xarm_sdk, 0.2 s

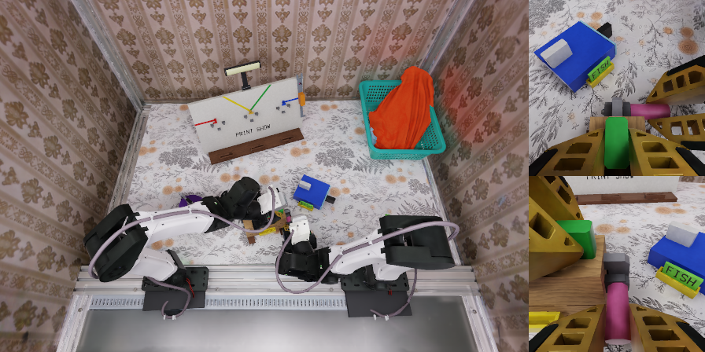R 154 -57 67, 89 25 -39, 27 -96 0, 15. L 185 -14 103, 22 -74 -64, -96 -28 0, 14. Camera -165 4 949, 49 2 -87, 0 -100 -3
right.set_servo_cartesian([154.3, -57.0, 67.1, 179.8, -67.0, 16.0])
right.set_gripper_position(140)
left.set_servo_cartesian([185.4, -13.8, 103.5, -179.9, -50.3, -73.7])
left.set_gripper_position(128)

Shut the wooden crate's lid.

right.set_gripper_position(45)
left.set_gripper_position(60)
